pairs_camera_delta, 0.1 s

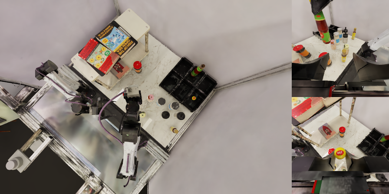R -69 -32 680, -7 -84 54, 100 -8 0, 34. L -212 77 773, 100 -2 -2, 2 99 -10, 86. Camera 1024, -1 -13 -99

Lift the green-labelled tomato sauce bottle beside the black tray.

R: position x=-49 y=+54 z=-23 rotation rx=+2.9 ry=-1.4 rz=-8.4 grip=-17 | L: position x=+0 y=+0 z=+0
